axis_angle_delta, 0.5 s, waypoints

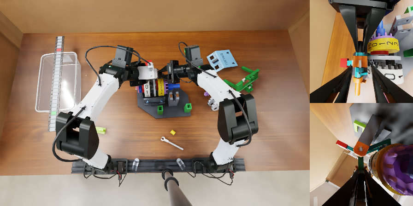R 413 -2 147, 16 86 -48, -90 -7 -43, 14. L 401 55 157, 33 -55 -77, -94 -8 -34, 45. Camera 29 18 894, 30 0 -95, -1 -100 -1

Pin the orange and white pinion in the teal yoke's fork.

right position: 0.2 0.0 0.2; rotation: 0.26 -0.85 -0.46 2.0; gripper: 0.0
left position: -0.3 0.7 2.2; rotation: -0.24 -0.91 -0.33 2.7; gripper: 4.5
